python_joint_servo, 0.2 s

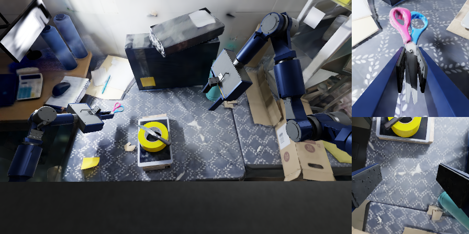R joints -44 90 80 -75 33 117 -78, 530 -131 261, -7 37 -92, 98 19 1, 81. L joints -94 -84 88 -90 -43 63 56, 587 335 60, 53 -51 -68, -71 -70 -3, 14. Torso joints 571. Base. Head 0 57. Camera 120 2 776, 54 0 -84, 0 -100 0
right.servo_j([-0.769, 1.570, 1.401, -1.301, 0.582, 2.044, -1.362])
right.gripper.move(0.081)
left.servo_j([-1.644, -1.458, 1.529, -1.577, -0.742, 1.103, 0.978])
left.gripper.move(0.014)
torso.move(0.571)
base.move(0.000, 0.000, 0.000)
head.move(0.000, 0.996)

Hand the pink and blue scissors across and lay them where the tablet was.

right.gripper.move(0.082)
left.servo_j([-1.628, -1.450, 1.495, -1.582, -0.750, 1.102, 0.994])
left.gripper.move(0.000)
base.move(0.000, 0.000, 0.002)
head.move(0.000, 0.994)
